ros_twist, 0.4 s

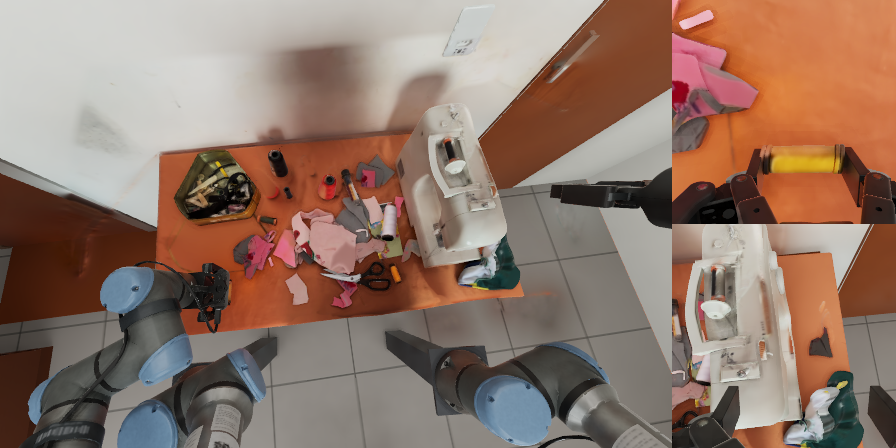R 376 -412 421, 46 0 -89, -1 -100 -1, 88. L 262 288 47, 0 -18 -98, -100 0 0, 57. Camera 223 1 806, 28 -4 -96, -5 -100 2

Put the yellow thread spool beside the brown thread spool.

right_twist: {linear: {x: 0.000, y: 0.000, z: 0.000}, angular: {x: 0.00, y: 0.00, z: 0.00}}
right_gripper: {position: 0.088}
left_twist: {linear: {x: 0.000, y: -0.001, z: -0.044}, angular: {x: 0.00, y: 0.00, z: 0.00}}
left_gripper: {position: 0.018}
